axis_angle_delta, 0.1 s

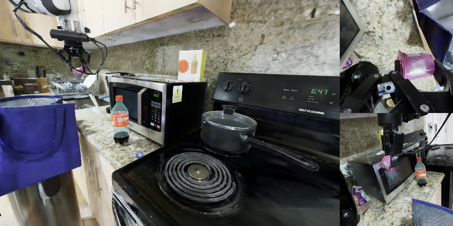R 529 392 319, 9 22 -97, -93 37 0, 49. Camera 325 -461 329, 70 65 -29, 69 -72 5

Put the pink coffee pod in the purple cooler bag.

position: -3.9 1.0 -1.2; rotation: -0.59 -0.06 0.81 2.1; gripper: 0.9
